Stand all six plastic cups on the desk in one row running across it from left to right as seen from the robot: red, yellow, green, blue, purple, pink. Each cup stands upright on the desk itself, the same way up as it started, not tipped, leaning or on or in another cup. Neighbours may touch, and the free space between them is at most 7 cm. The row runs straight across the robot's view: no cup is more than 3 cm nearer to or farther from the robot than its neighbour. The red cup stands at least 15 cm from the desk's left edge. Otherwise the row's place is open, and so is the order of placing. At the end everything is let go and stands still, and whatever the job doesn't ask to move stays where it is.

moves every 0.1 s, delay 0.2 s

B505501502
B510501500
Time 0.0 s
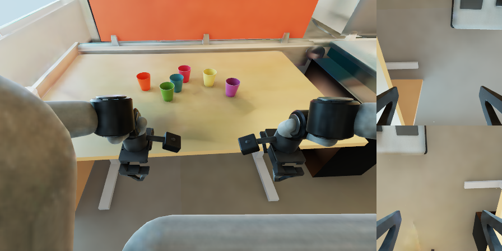C546 R561613322501600501498499600089e617526272 L470613322499600499504499400090e418525268

B515501501
B518502501
B519502500
B519502500
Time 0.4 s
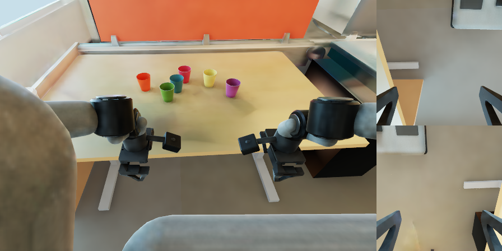C546 R561613324501600501497499600089e617526272 L470613323499600499505499400090e418525268

B519502500
B519503500
B519503500
B519503500
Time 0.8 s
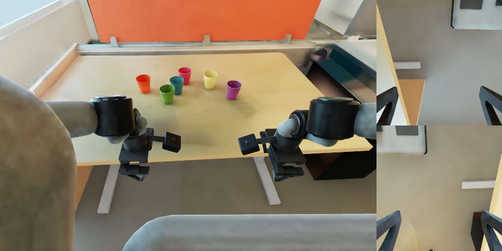C546 R556613321501600501498499600089e612527269 L465614321499600499503499400090e413526267

B519502500
B519502500
B519502500
B520503500
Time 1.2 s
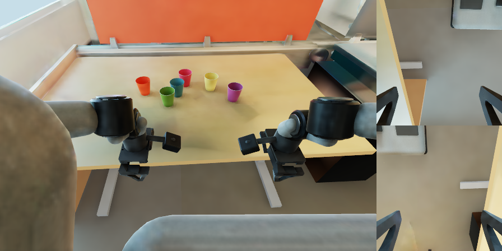C546 R560618319501600501498499600089e615531267 L469618319499600499503499400090e416530265

B520503500
B520503500
B519502500
B519502500
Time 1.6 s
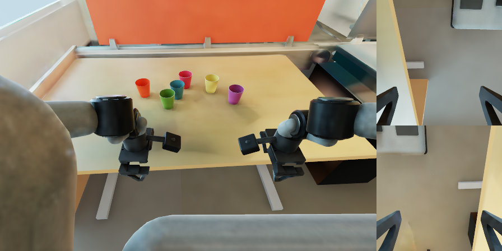C546 R563614322501600501498499600089e619527270 L472614321499600499504499400090e420527267

B519502500
B519503500
B519503500
B519503500
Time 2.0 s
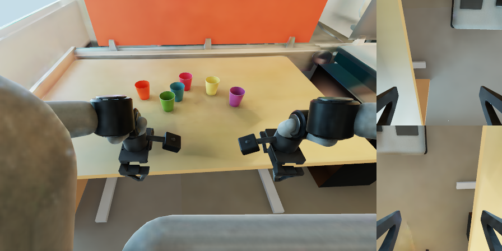C546 R560611323501600501498499600089e616525271 L469611323499600499504499400090e416524269

B519502500
B520502500
B520502500
B520502500
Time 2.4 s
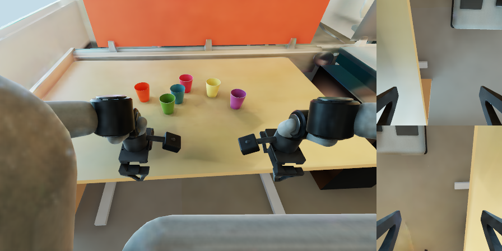C546 R557615323501600501497499600089e614528272 L466615322499600499505499400090e414528267

B519503500
B519503500
B519503500
B519502500
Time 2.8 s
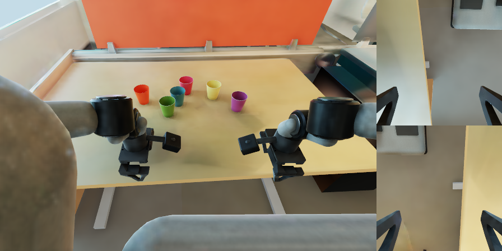C546 R555616319501600501499499600089e611530267 L464616319499600499503499400090e411529266

B519502500
B519502500
B519503500
B520503500
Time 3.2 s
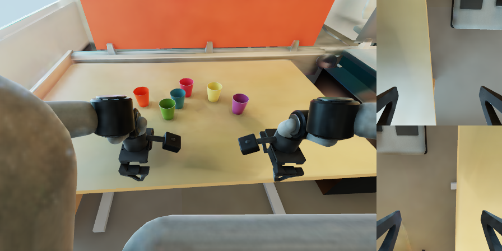C546 R558615324501600501499499600089e614528272 L467615324499600499503499400090e414528271

B520503500
B520502500
B519502500
B519502500
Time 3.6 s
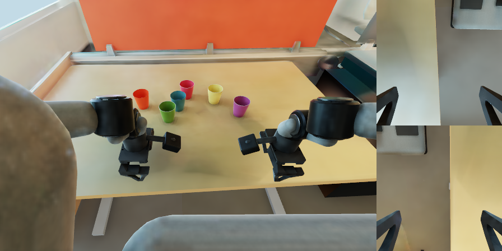C546 R562614326501600501499499600089e617527274 L471614327499600499503499400090e418527274

B519502500
B519503500
B519503500
B519503500
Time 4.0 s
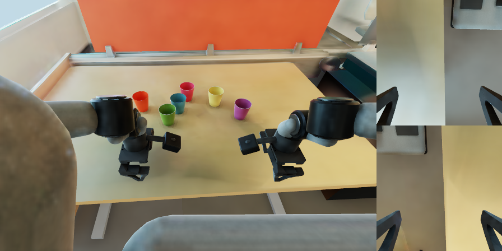C546 R558613322501600501499499600089e614527270 L467613323499600499503499400090e414526269

B519502500
B520502500
B520502500
B520503500
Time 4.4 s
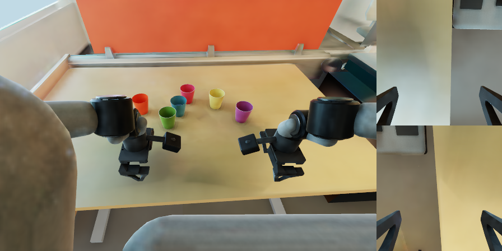C546 R558616321501600501499499600089e614529269 L467616321499600499503499400090e414528268

B519503500
B519503500
B519502500
B519502500
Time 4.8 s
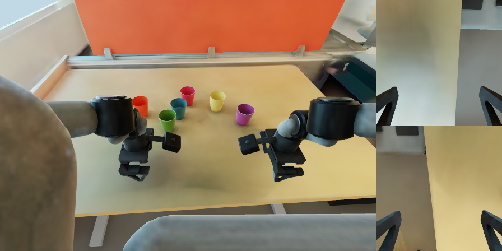C546 R564613324501600501498499600089e620526272 L473613323499600499504499400090e420526269

B519502500
B519502500
B519503500
B520503500
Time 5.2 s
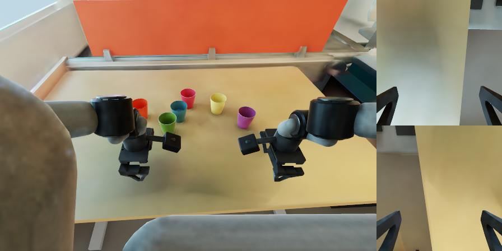C546 R561613324501600501498499600089e617527272 L470613324499600499504499400090e417526270

B520503500
B520502500
B519502500
B519502500
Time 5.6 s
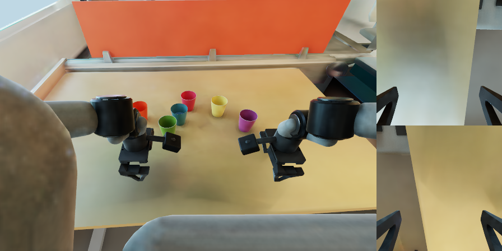C546 R558617326501600501499499600089e614530274 L467617326499600499503499400090e414529272

B519502500
B519503500
B519503500
B519503500
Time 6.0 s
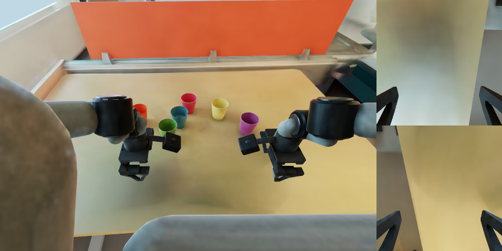C546 R561619322501600501499499600089e617532270 L470619322499600499503499400090e417531268

B520502500
B520502500
B520502500
B519503500
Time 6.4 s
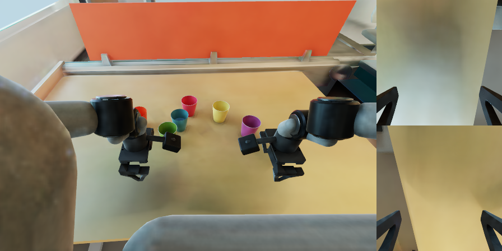C545 R557611319501600500500499600089e612525266 L466611320499600499502499400090e413524267

B519503500
B519503500
B519502500
B519502500
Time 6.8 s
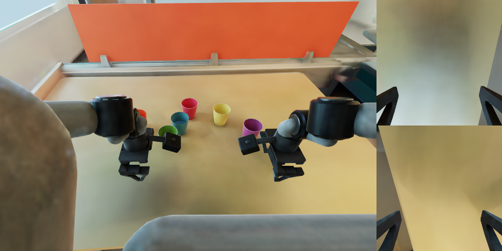C546 R559614321501600501499499600089e615527269 L468614321499600499503499400090e415527268

B519502500
B519502500
B520503500
B520503500
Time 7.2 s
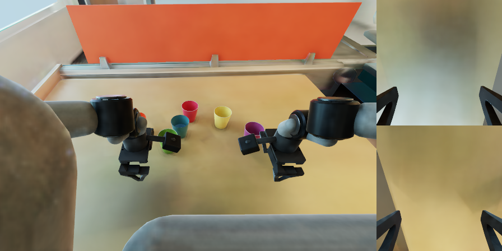C545 R558613323501600501499499600089e614526271 L467613324499600499503499400090e414526270

B520503500
B519502500
B519502500
B519502500
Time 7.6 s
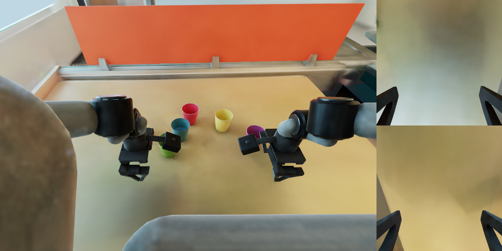C546 R558615323501600501499499600089e614528271 L467615323499600499503499400090e414527269

B519503500
B519503500
B519503500
B520502500
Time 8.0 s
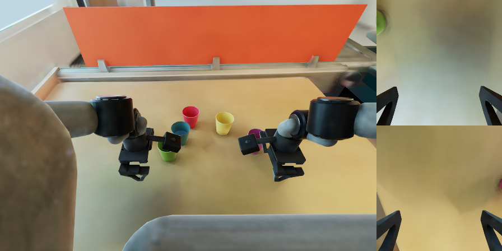C546 R555614321501600501498499600089e611527269 L464614320499600499504499400090e412527266

B520502500
B520502500
B519502500
B519503500
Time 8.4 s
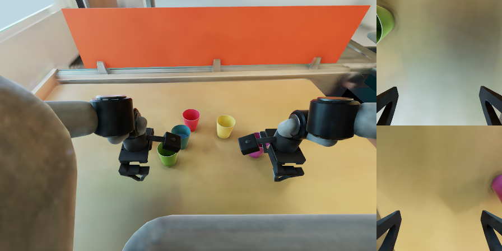C546 R559612324501600501499499600089e615526272 L468612324499600499503499400090e415525270

B519503500
B519503500
B519502500
B519502500
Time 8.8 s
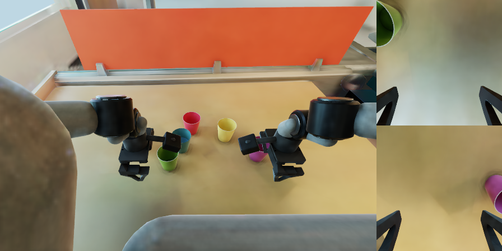C545 R560612328501600501499499600089e616525276 L469612329499600499503499400090e416525276

B519502500
B520503500
B520503500
B520503500
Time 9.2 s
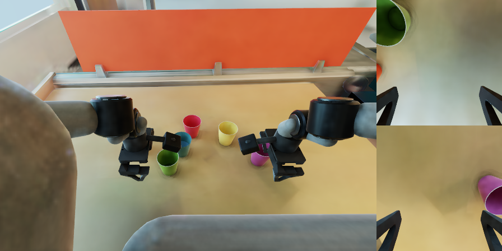C546 R553614320501600501500499600089e609527267 L462614321499600499502499400090e409526267

B519502500
B519502500
B514502500
B509502500
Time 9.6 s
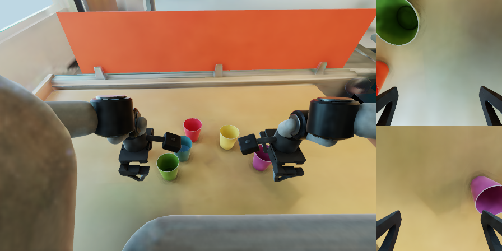C545 R558613322501600501500499600089e614527269 L467613323499600499502499400090e414526269

B505501500
hold
hold
hold
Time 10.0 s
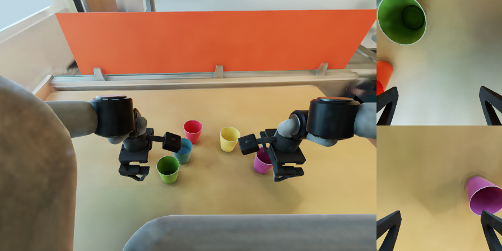C545 R560614323501600501498499600089e616528272 L469614323499600499504499400090e416527269

hold
R501507510500501500500 L504502506501505499500
R502514520500502501500 L508505512502511498500
R501518525500503501500 L508507516501513499500
R499517524500502501500 L508507514500513500500
R498517524499502501500e491513518 L510507514500513500500e508499514
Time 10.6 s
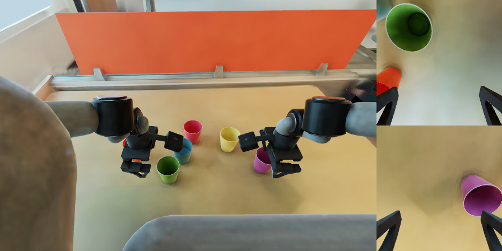C545 R562618330501600501502499600089e615531275 L471615327501600501492501400090e417527271

R499517524499502501500e490512517 L510506514500513501500e509499514
R498516525500502501500 L511504517500513500500
R497515526501502501500 L512504518501513500500
R499517525500503500500 L509506517501512500500
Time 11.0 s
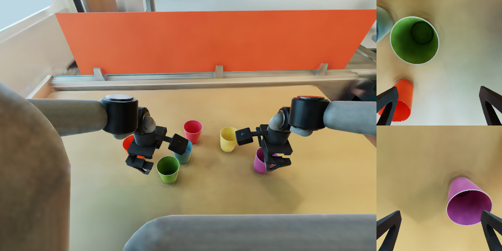C545 R563625339501600500505500600089e612537281 L476618332501600500473500404090e420528275

R499517524 L510506515500513500500
R497510514 L510506515500513501500
R496503505 L510506515500513501500
R498500501 L510507515500513500500
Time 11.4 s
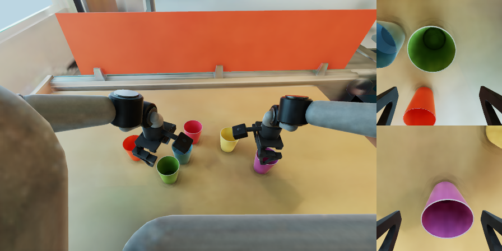C545 R563632348501600500509500600089e609542286 L479621339500600501456501410090e422531280

L509507515500513500500
R498499501 L509507514500513500500
R498499501 L510507514500513500500
L510507515500513500500
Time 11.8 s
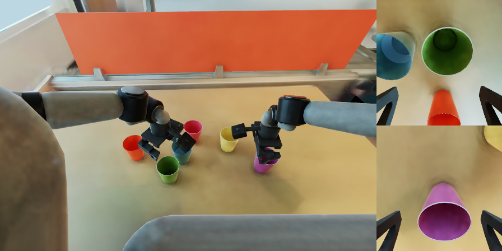C545 R563632348501600499508501600089e608543287 L483623344501600501440501420090e425535285

L510507515500513500500
L511507515500513500500
L511507514500513501500
L511507514500513501500
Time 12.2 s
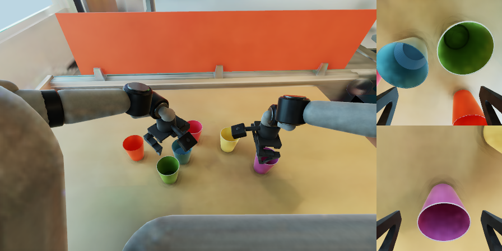C545 R563631348501600500508500600089e608543287 L486626351501600501426501433090e429538289

L511507514500513500500
L510506514500511500500
L508506511500509500500
L507505509500508500500
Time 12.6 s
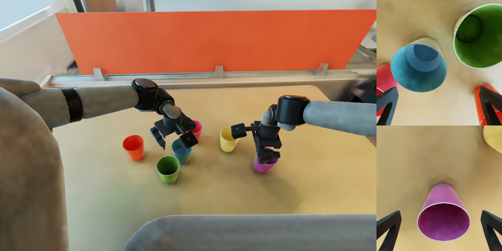C545 R562631348501600500508500600089e608543287 L490628356501600501416501447090e433542294

L504503505500505500500
L504502505500504500500
L503502506500504500500
L503503506500504501500
